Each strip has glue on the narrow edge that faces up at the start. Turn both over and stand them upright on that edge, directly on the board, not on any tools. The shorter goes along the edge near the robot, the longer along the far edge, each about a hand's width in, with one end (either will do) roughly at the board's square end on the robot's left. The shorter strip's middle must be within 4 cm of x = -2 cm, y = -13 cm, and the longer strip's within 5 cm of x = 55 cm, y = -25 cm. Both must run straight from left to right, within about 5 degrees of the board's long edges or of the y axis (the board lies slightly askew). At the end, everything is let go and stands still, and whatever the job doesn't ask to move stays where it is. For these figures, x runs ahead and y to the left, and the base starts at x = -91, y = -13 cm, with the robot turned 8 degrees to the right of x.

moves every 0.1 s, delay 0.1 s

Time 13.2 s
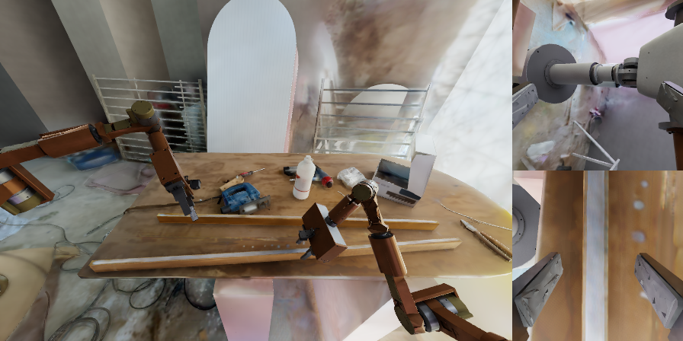C535 R538645336457590497493500600048e602639290 L460586323551551431514416448084e355555326 E500535

R500510500500500500460
R500503500500500500460
R500500500500500500473
R500500500499500500484
R500500500500500500484
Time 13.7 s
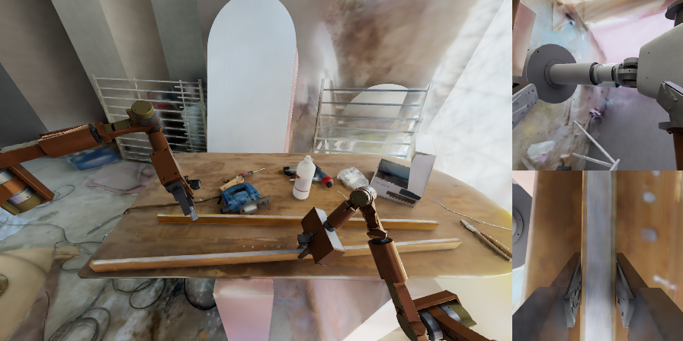C535 R538648336456590497493500600017e603640287 L460586323551551431514416448084e355555326 E500535

R500500500500500500484
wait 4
R500493500
R500485500
R494472499503500501490
R488461499506500501490
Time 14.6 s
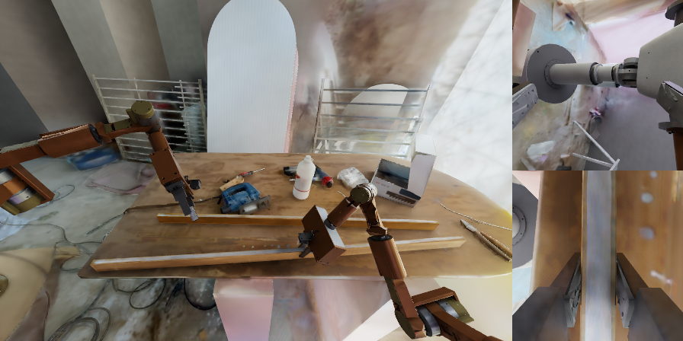C535 R538643335457590498494500600017e600640288 L460586323551551431514416448084e355555326 E500535

R470468497515498502490
R454478495523497503490e472505490
R449484492524498503490e471509482
R448486492523498503490
R449487493524498503490
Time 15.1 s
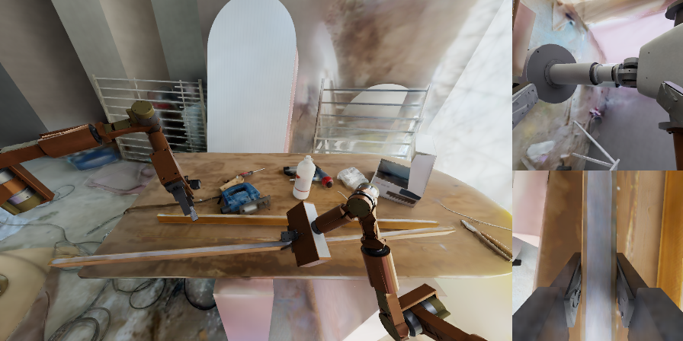C535 R516631333453583530491462592017e589640285 L460586323551551431514416448084e355555326 E500535

R449488492525497503490
R451487491524498503490e480511472
R453487492524498503490e480511470
R459486492523498504490
R467484492524498503490
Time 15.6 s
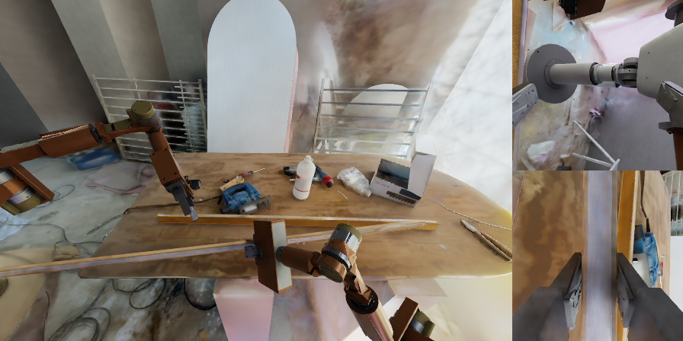C535 R490624329446559561490424564017e584645274 L460586323551551431514416448084e355555326 E500535

R476482493524499504490
R482482492524498504490e511511477
R488481493524498505490e516512476
R493481493524499504490
R497479492524498505490
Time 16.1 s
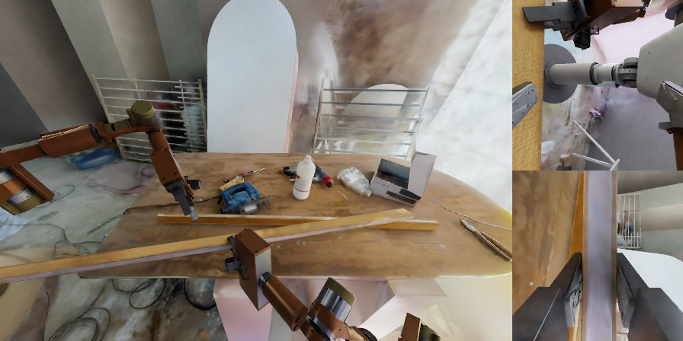C535 R481614325441521578495403523017e591650265 L460586323551551431514416448084e355555326 E500535

R501478493524498505490
R504479493523498505490e526506486
R506479494524498504490e524506484
R507479493524498505490
R507479493523498505490
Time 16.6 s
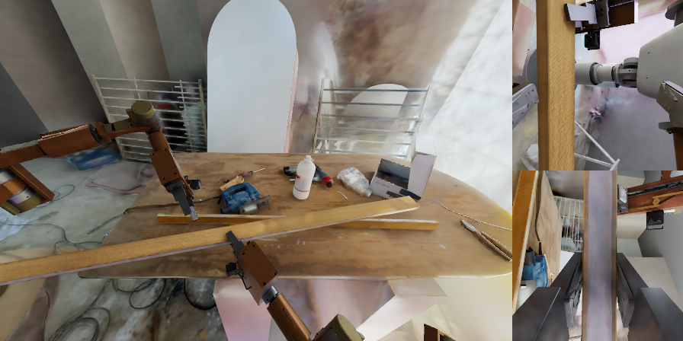C535 R482601322438478575506403477017e603652260 L460586323551551431514416448084e355555326 E500535

R505482494520499504490
R504484495518499503490
R503489496513499502490
R502493497508500502490
R501496499504500501490
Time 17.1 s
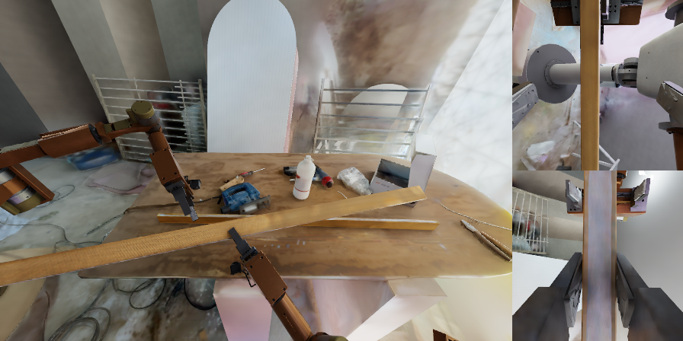C535 R484594320438455565511414451017e608653258 L460586323551551431514416448084e355555326 E500535

hold
hold
hold
hold
L502503495499500500491
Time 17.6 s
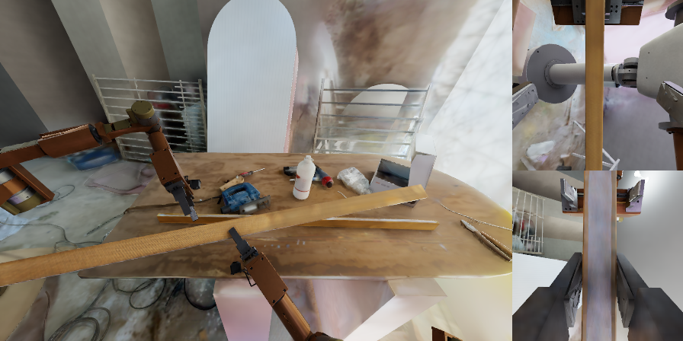C535 R484593319438454563512415449017e608653259 L460586323551551431514416448084e354556326 E500535

L504506490499500500491
L507511483499500500478
L510514479499499500479e497518498
L508512482500500500484e498519498
L506509487500500500489
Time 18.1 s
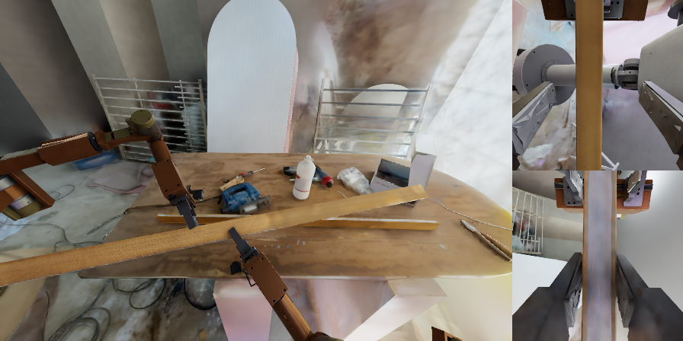C535 R484593319438453563512415449017e608653259 L464591315552550431513415449050e354559326 E500535

L503504494500500500460
L500501499500500500460
L500501500499500500472
L500500500500500500484
L500500499500500500484
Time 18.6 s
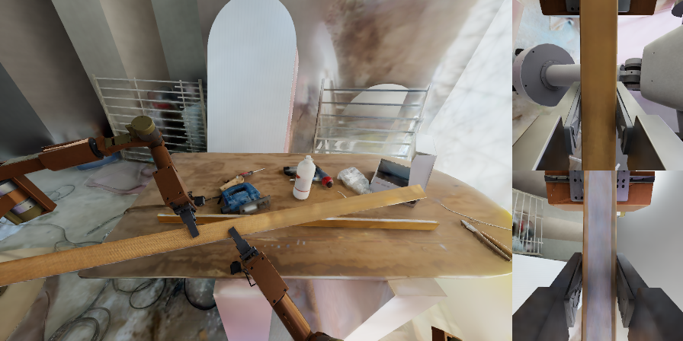C535 R484592319438453563513415449017e608653259 L465592314552550431513415449017e353562325 E500535

L500500500500500500484
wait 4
R500501500500500500530
R500500500500500500530
R500500500500500500517
hold
hold
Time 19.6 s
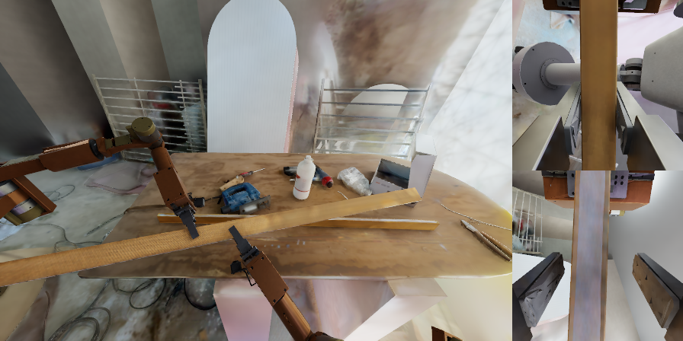C535 R484592319438453563512415449046e609653259 L464593314551550431514415449017e353562325 E500535

hold
R502504494500500500522 L497495504502499501490
R503508488500500500522 L493490508504499501490
R505513480500500500515 L487481515508498502490
R508518473500500500510 L482475522512497503490
